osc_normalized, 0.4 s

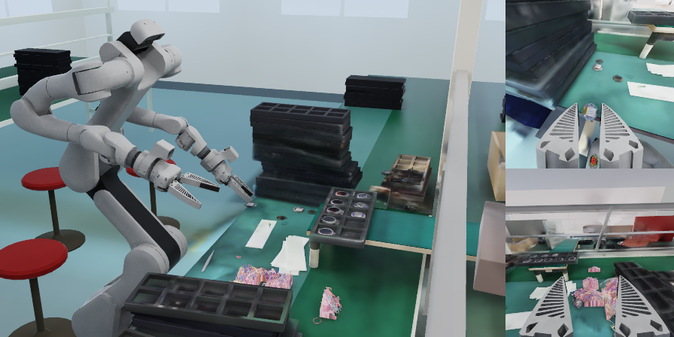R 345 -258 274, 94 -1 -35, -1 -100 -1, 119. L 267 302 43, 68 18 -71, 26 -97 0, 53. Camera 974 -1609 903, -32 88 -34, 94 34 0

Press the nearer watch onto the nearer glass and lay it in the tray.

[0.000, 0.000, 0.000, 0.000, 0.000, 0.000, -0.98, -0.006, 0.004, -0.013, 0.000, 0.000, 0.000, 0.11]
